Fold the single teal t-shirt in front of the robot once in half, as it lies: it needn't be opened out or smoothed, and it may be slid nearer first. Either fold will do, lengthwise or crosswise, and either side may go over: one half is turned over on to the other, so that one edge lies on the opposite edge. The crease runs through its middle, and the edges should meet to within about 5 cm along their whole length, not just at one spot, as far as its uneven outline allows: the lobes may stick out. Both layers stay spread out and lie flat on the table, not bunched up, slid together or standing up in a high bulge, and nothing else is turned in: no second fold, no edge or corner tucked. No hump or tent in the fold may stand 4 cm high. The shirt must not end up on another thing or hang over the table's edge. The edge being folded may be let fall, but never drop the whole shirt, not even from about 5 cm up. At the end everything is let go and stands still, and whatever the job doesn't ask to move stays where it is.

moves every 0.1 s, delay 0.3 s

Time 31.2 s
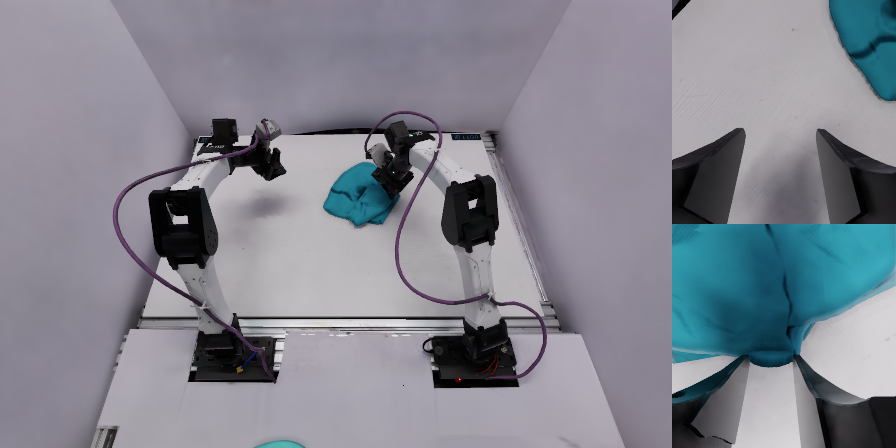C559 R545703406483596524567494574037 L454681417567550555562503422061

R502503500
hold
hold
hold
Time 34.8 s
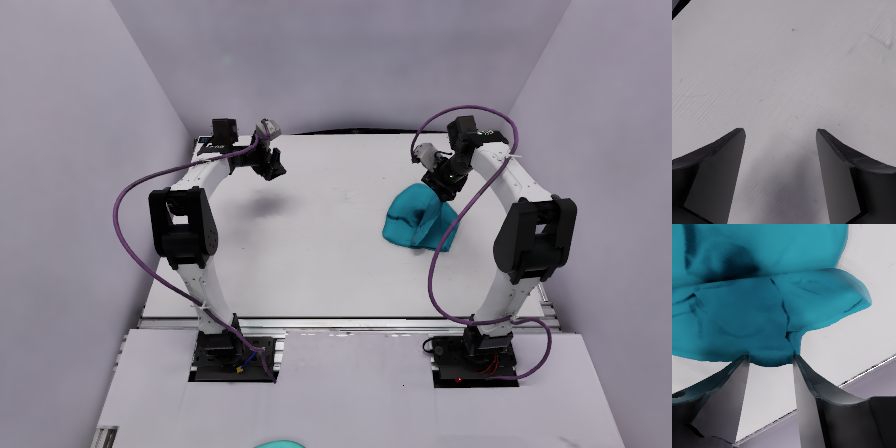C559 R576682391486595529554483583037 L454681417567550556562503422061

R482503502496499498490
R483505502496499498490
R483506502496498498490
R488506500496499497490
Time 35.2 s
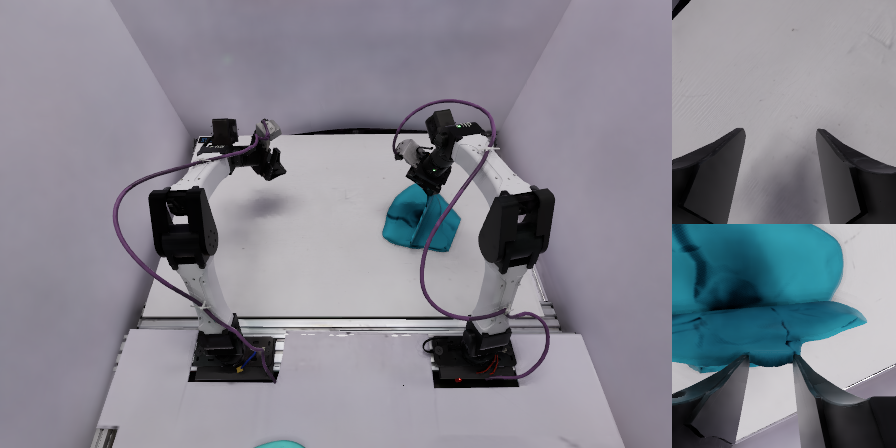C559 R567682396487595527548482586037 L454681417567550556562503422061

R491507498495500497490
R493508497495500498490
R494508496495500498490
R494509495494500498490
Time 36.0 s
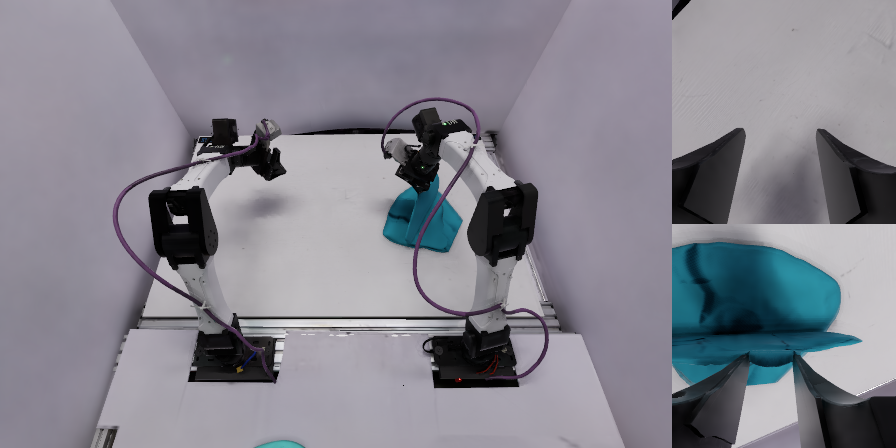C559 R560685400485595526544483588037 L454681417567550556562503422061

R496496493
R496495493
R496495493
R496494493
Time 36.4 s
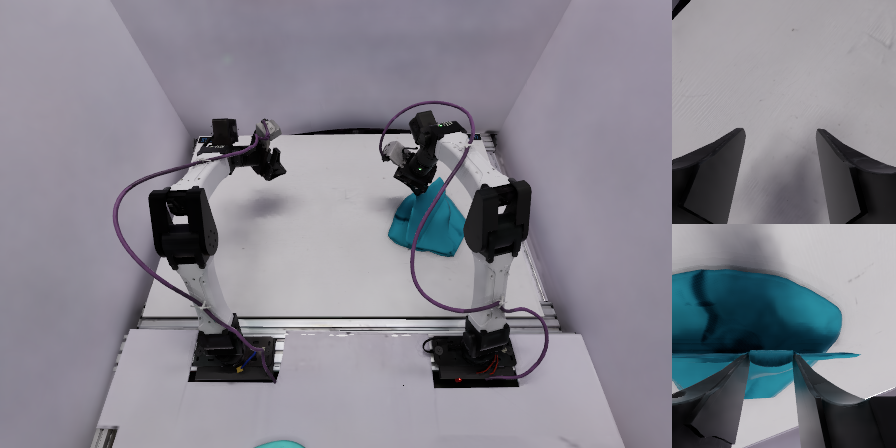C559 R560688400486596523544485589037 L454681417567550556562503422061

R496495494
R497495496
R499497499
R500498501
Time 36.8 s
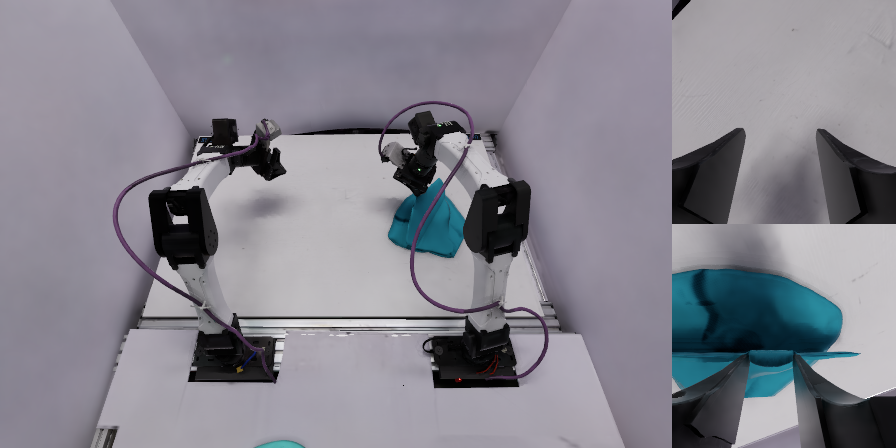C559 R560688399487597522543486589037 L454681417567550556562503422061

R500498502
R500499502
R500500502
R500500502
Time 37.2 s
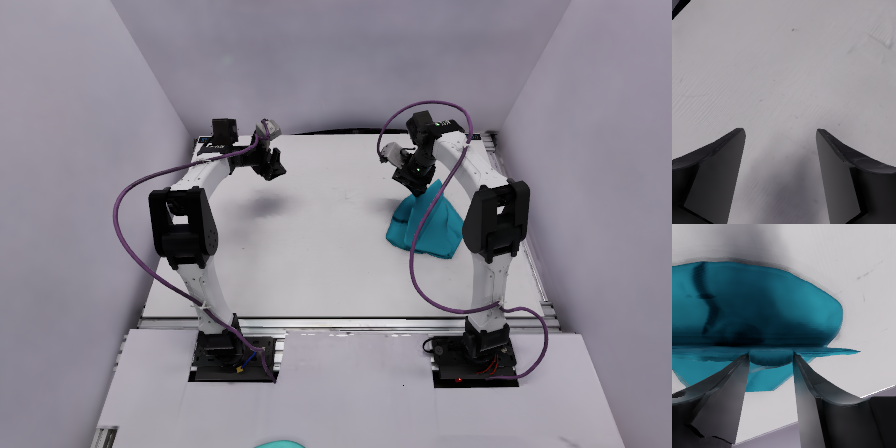C559 R559687398488597521543487589037 L454681417567550556562503422061

R500500502
hold
hold
hold
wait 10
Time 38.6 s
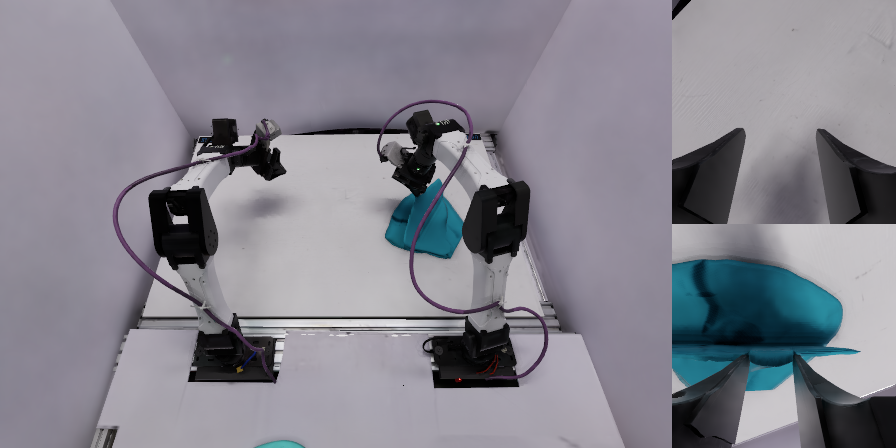C559 R559687398487597521544486589037 L454681417567550556562503422061

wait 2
R496509502498498500490
R492518505496497500490
R488530508493496500490
R486535507491496501490
R488528502492496501490
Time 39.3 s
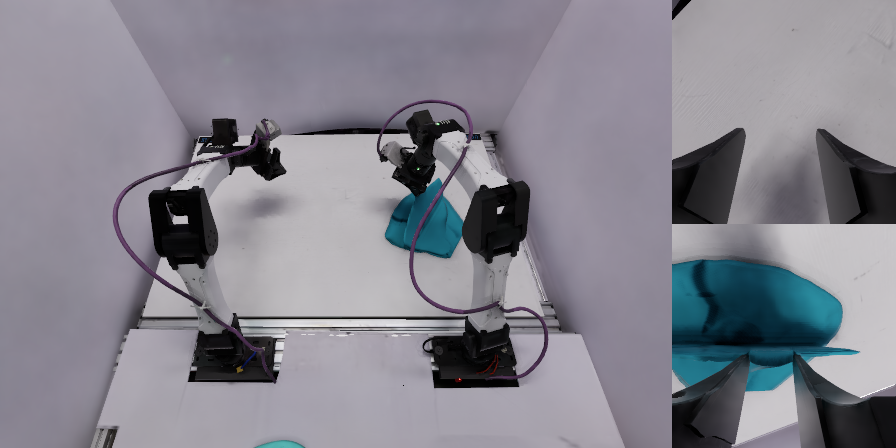C559 R559687399487597521544486589037 L454681417567550556562503422061

R491524497492496501490
R494520495492496501490
R494523495491497501490
R494525495491497501490
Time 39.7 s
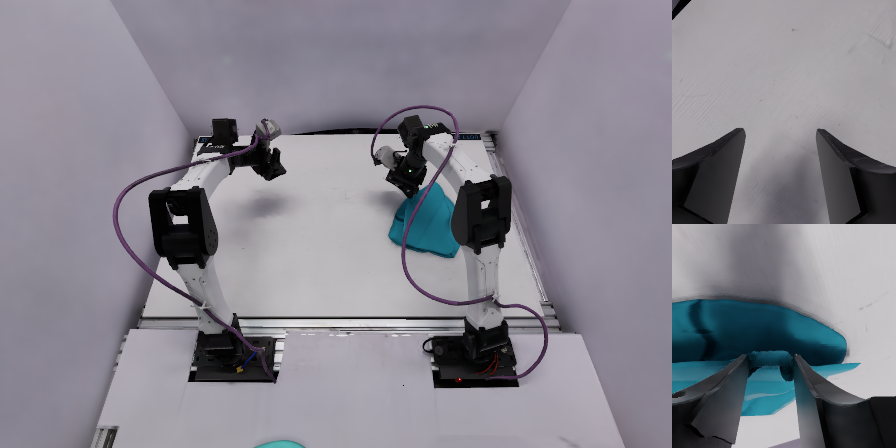C559 R556696403487598517542490590037 L454681417567550556562503422061

R495522494492497501490
R496519493493497501490
R496518492493497502490
R496519492492497502490
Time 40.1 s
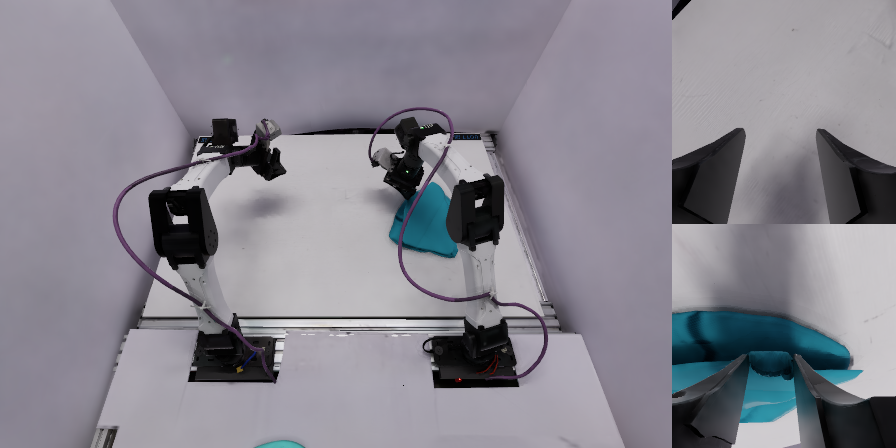C559 R555700404487598513542493591037 L454681417567550556562503422061

R496521493492497502490
R496522492492497502490
R496520492493497502490
R496516492493497502490
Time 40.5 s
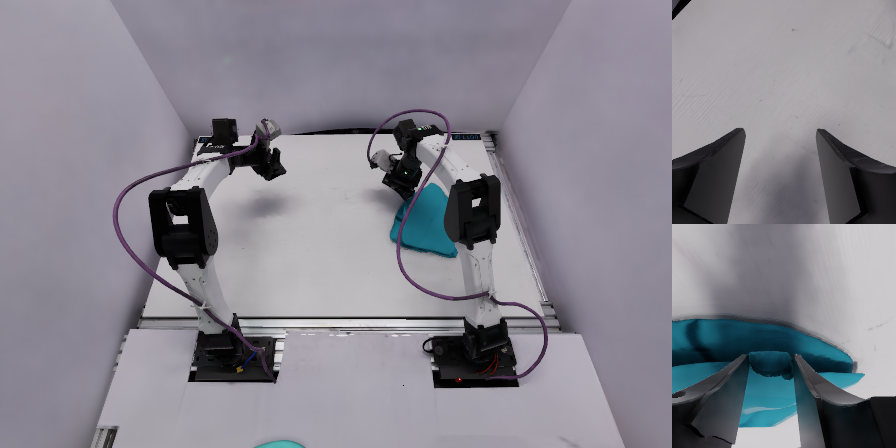C559 R554702404487599511541495591037 L454681417567550556562503422061

R496514492494498502490
R497512492494498502490
R497511492495498502490
R497511492495498502490
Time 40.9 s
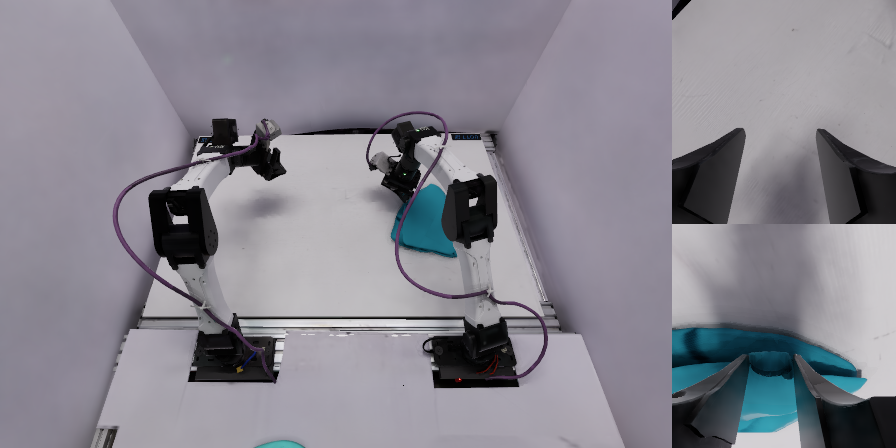C559 R554704404487599509541497591037 L454681417567550556562503422061

R497510493495498502490
R497509493495498502490
R498506494496499501490
R499502496
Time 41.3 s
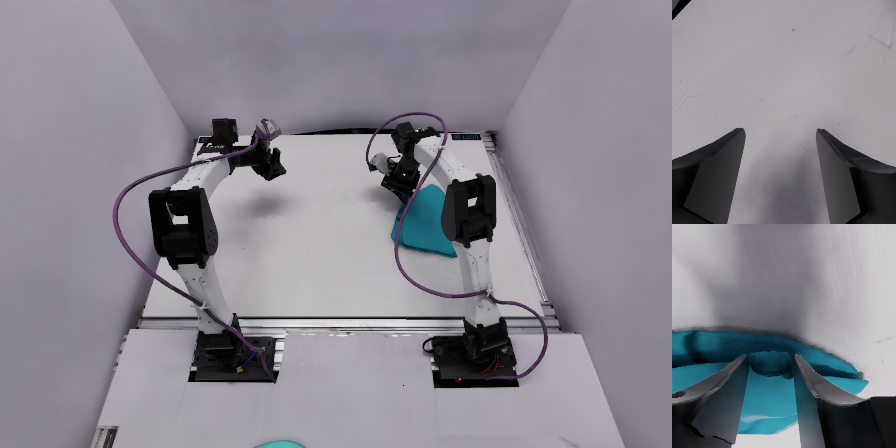C559 R553705404487599508540498592037 L454681417567550556562503422061

R500497498
R500495499
R500494500
R501494500
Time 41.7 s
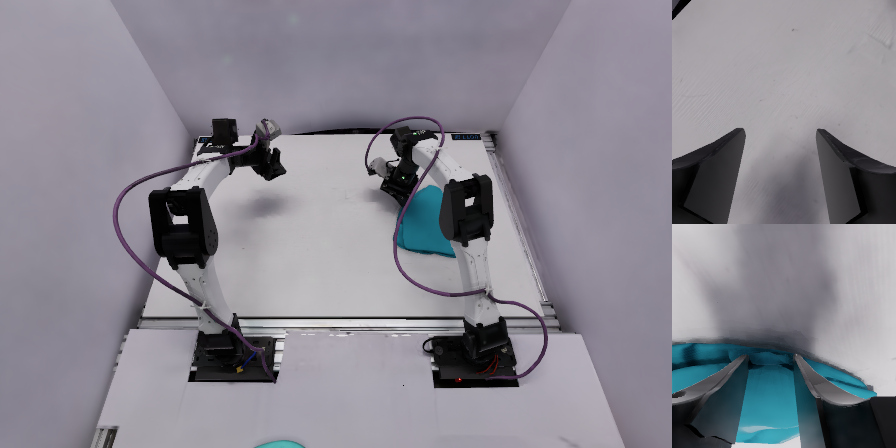C559 R553709402486599504538502592037 L454681417567550556562503422061

R501495500
R500496501
R500496501
R501496501
